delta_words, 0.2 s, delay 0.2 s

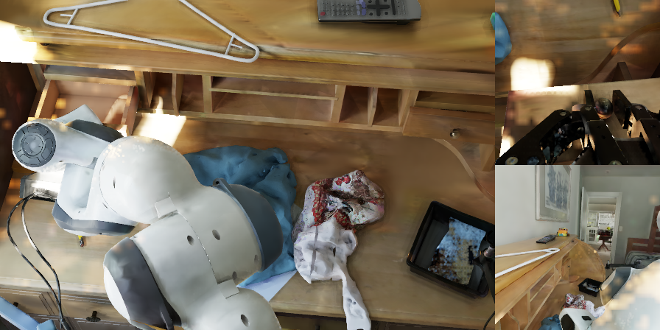R -343 1155 812, -3 83 56, -99 -10 9, 21. Camera 1352, 0 83 56, 100 0 0

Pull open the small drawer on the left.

R left 1 up 2 near 20 tipaway 2 cw 1 close 21
